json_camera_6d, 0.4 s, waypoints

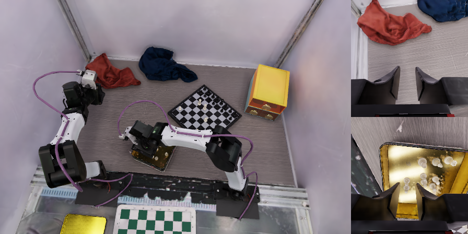R -122 159 979, -38 34 86, 33 -82 47, 34. L -359 -116 1009, 20 -57 80, 97 21 -10, 32. Camera 991, 1 -49 -87
{"right": {"position": [-0.122, 0.159, 0.979], "rotation": [-0.864, -0.462, -0.203, 0.327, -0.819, 0.472], "gripper": 0.034}, "left": {"position": [-0.359, -0.116, 1.009], "rotation": [0.110, -0.795, -0.597, 0.974, 0.207, -0.096], "gripper": 0.032}}

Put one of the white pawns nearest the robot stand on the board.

{"right": {"position": [-0.117, 0.173, 0.999], "rotation": [-0.879, -0.433, -0.199, 0.302, -0.829, 0.471], "gripper": 0.034}, "left": {"position": [-0.360, -0.116, 1.008], "rotation": [0.107, -0.796, -0.596, 0.975, 0.202, -0.094], "gripper": 0.032}}
